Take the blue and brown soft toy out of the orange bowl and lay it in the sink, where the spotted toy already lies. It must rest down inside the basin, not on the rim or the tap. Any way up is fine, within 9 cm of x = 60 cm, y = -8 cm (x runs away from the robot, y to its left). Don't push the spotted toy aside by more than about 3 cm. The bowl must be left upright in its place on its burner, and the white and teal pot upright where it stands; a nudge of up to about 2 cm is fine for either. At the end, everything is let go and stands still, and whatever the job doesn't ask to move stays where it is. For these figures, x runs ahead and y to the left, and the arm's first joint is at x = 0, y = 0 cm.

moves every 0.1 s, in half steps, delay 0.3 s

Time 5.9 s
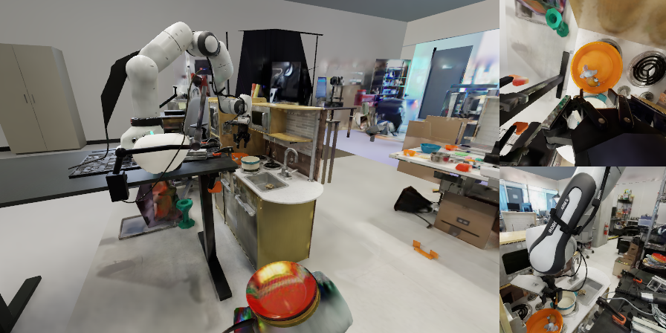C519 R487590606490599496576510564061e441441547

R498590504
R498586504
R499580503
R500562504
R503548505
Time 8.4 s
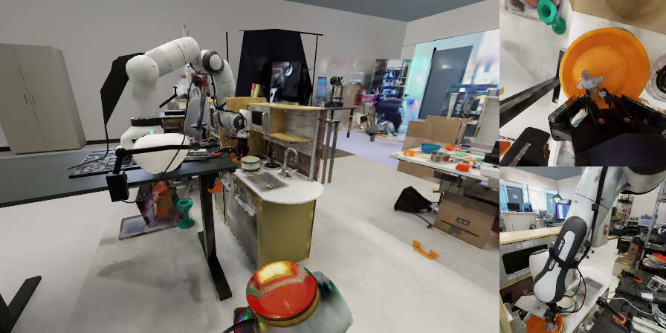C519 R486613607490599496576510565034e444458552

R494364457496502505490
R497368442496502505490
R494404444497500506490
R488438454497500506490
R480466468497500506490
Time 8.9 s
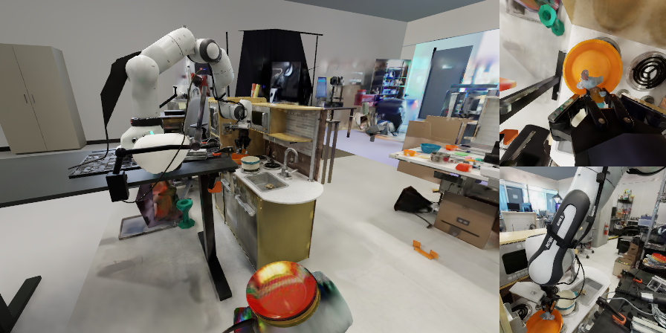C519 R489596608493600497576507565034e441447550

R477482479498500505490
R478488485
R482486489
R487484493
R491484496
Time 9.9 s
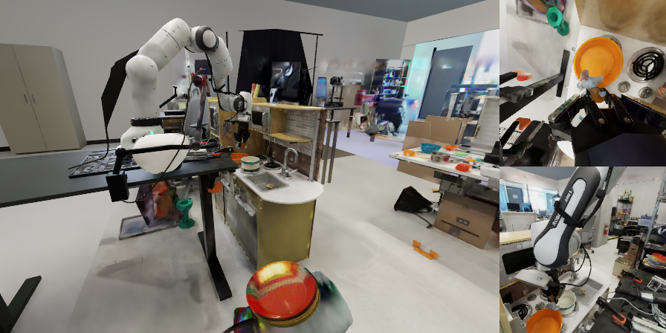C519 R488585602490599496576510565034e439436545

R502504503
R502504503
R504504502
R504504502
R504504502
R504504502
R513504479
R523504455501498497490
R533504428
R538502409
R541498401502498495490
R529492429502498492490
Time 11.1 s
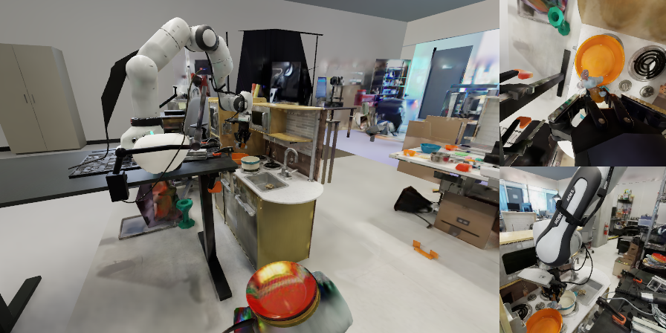C519 R489585599490599496575510565034e440435543

R525488431502496492490
R524484429502496492490
R529484417502496492490
R525486431501496493490
R527486425501496493490
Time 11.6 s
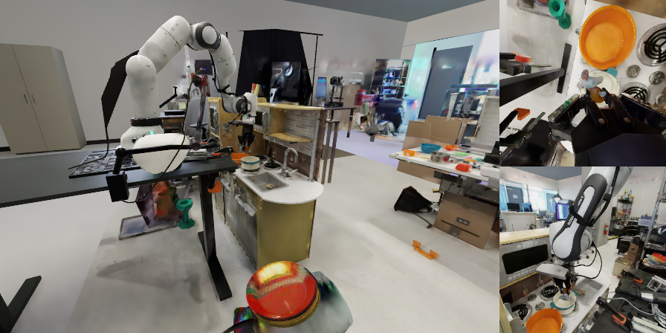C519 R495587585490599497575510565034e444434537

R530486423501496493490
R535486416502496492490
R527488434501496493490
R531488429501496493490
R532488427500496491490
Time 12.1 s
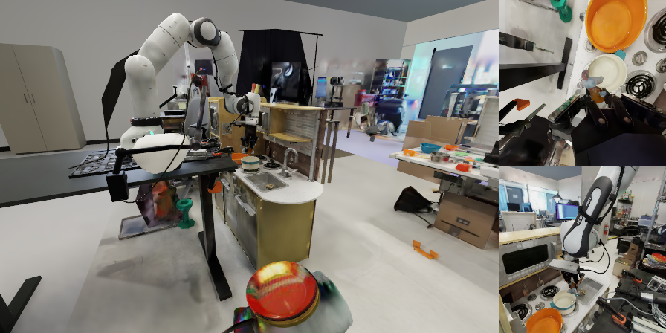C519 R501587572491600497574509566034e446432531

R539488418501496490490
R530488435500496491490
R535488432501496493490
R541490431501496493490
R551490423500494491490
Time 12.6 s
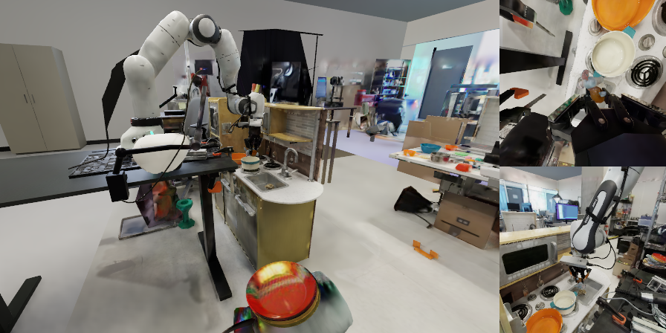C519 R507586559492600498574507567034e448432525

R542492440500496491490
R546498439500496491490
R551506439500496491490
R559514430500494491490
R549516445501496493490
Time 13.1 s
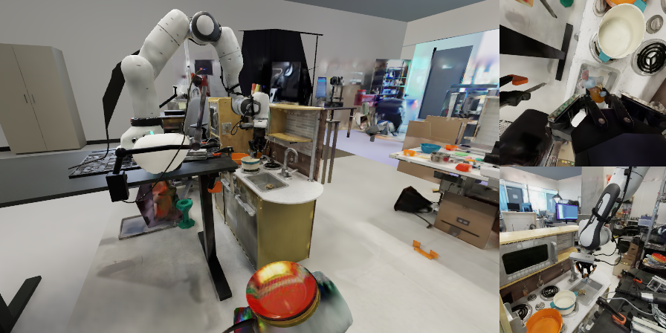C519 R513586546494600499574505568034e450432519

R551532444501496493490
R552546445501496493490
R557558442500494491490
R556576448500494491490
R551590453500494491490
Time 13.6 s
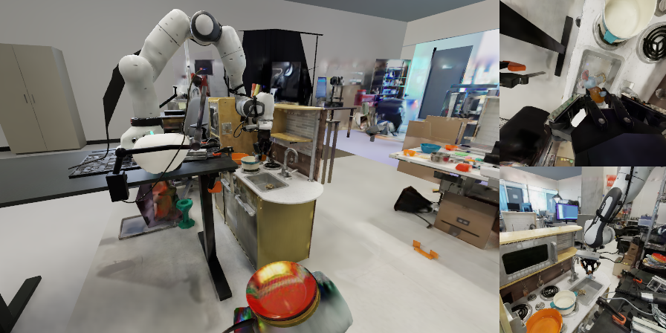C519 R520587535495600500573504568034e452434513

R546598460500494491490
R538606474498496492490
R532610484498496492490
R527612491498496492490
R526582497498496492490
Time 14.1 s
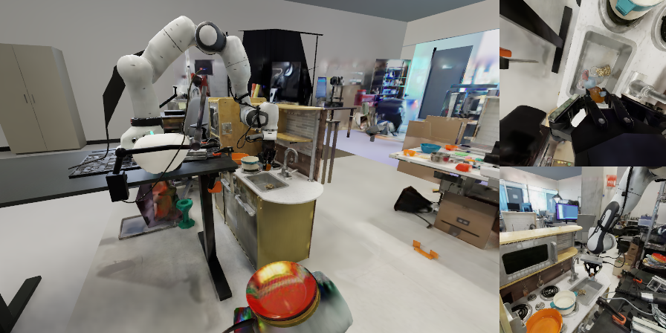C519 R525600526496600501572502569034e458444509

R525582495496496493490
R525578495496496493490
R525576495496496493490
R522574494496496493490
R520558495496496493490
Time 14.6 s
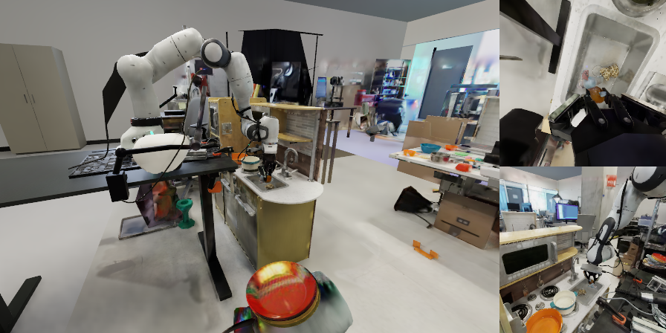C519 R526616525497600502572501569034e462459509

R520550495496496493490
R520542495496496493490
R520536495496496493490
R519534496496496493490
R516532496496496493490
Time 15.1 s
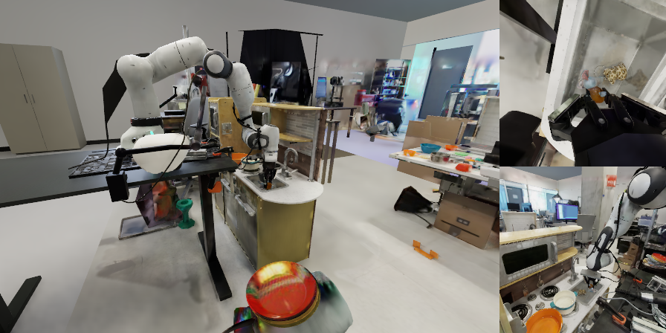C519 R527626525496600502572501569034e464468509

R514530497496496493490
R513528495496496493490
R514526497496496493490
R514520497496496493490
R514516497496496493490
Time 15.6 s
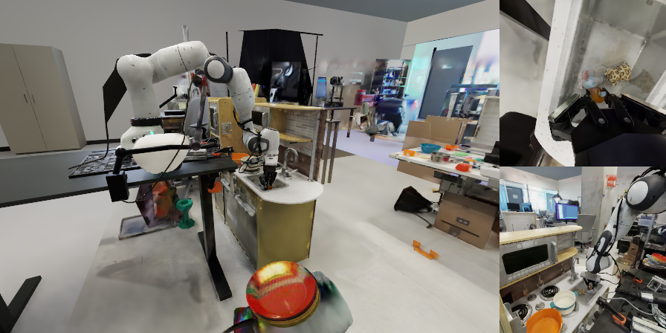C519 R528631525497600502572501570034e464473509

R513512495496496493490
R511508496496496493490
R511508496496498493490
R511506496494498494490
R509506495495498496490
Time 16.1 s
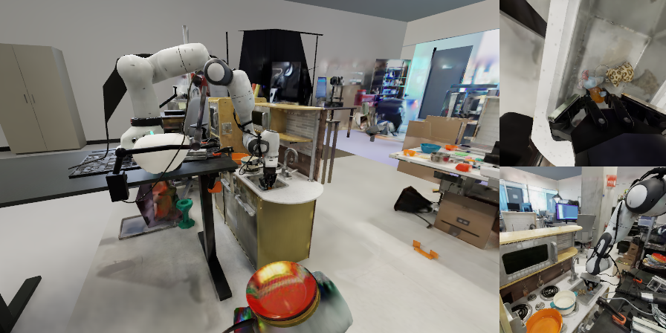C519 R528633525497600502572501570034e464476509

R506506499
R503504501
hold
hold
hold
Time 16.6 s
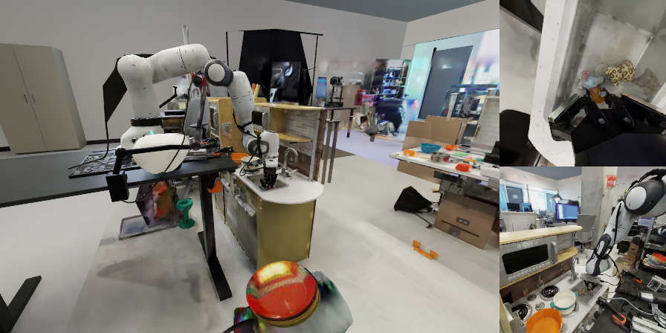C519 R529634525499600500570500571034e464476511

hold
hold
hold
R499498498500500500520
R499498498500500500520
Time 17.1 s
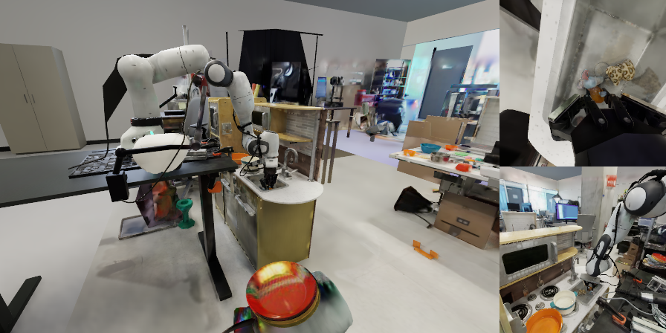C519 R529634525500600500571500570034e464477511

R499498498500500500520
R500498500500500500513
hold
hold
hold
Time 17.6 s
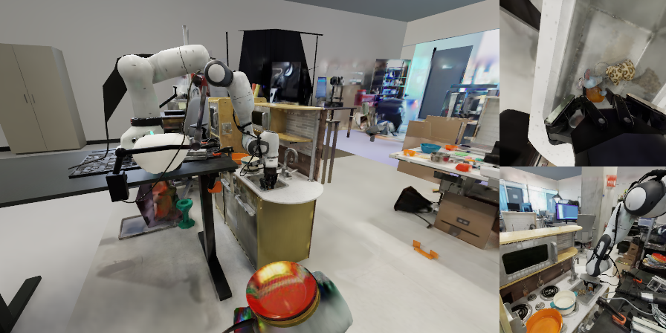C519 R529634525500600500571500570051e464477511

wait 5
R498478501
R498458501
R497422499
R493390499
R487358498
R480338497
R470328496499500507535
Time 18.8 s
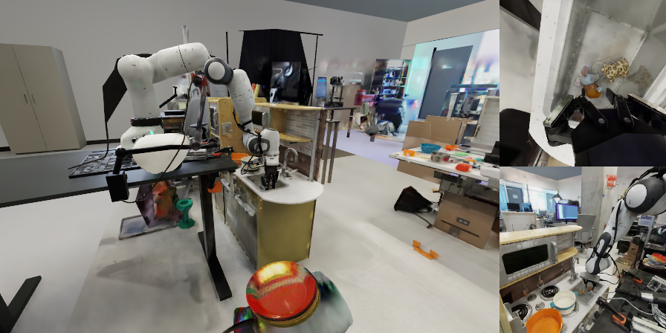C519 R531629525501600500571499570053e464472511

R463326496499500507535
R460374495500500509532
R459422496500500509523
R460466498502500508515
R466492501502500508506
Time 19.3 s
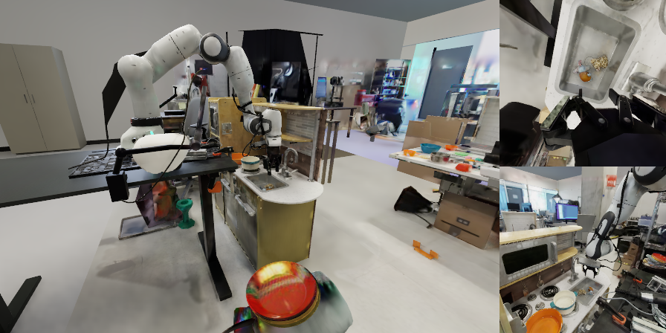C519 R534603525503600500571498571069e461452511

R473500501502500508500
R483498503503500505500
R488496502
R493494504
R496492505
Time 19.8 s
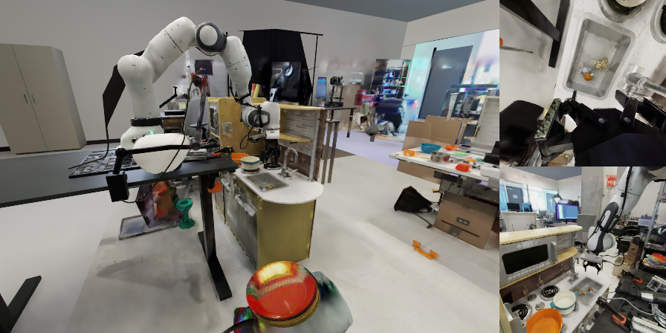C519 R530597524501600499571500571088e458444510

R499494503
R501496502
hold
hold
hold
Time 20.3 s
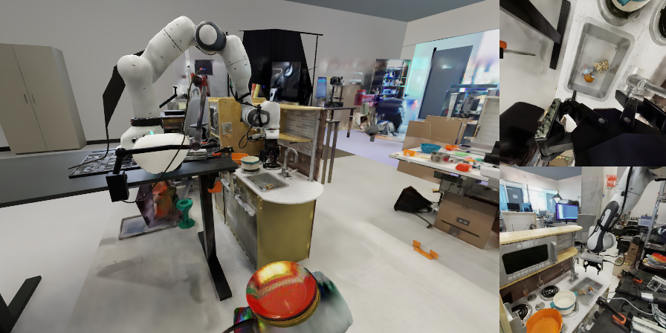C519 R529596525500600500571500570088e458443510

hold
hold
hold
hold
hold
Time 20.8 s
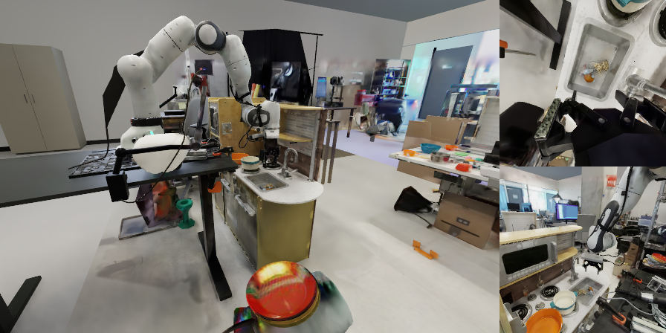C519 R529596525499600500571500571088e457443510

hold
hold
hold
hold
hold
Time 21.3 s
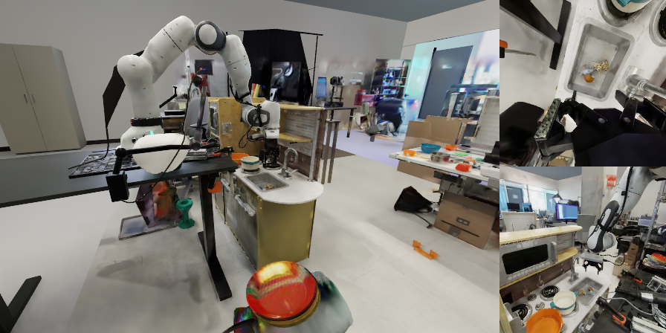C519 R529596525499600500571500571088e457443510

hold
hold
hold
hold
hold
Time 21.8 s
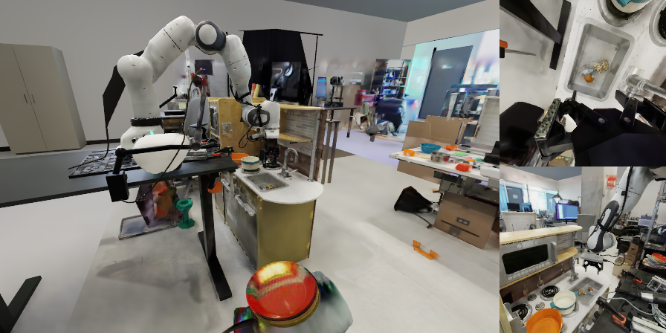C519 R529596525499600500571500571088e457443510

done
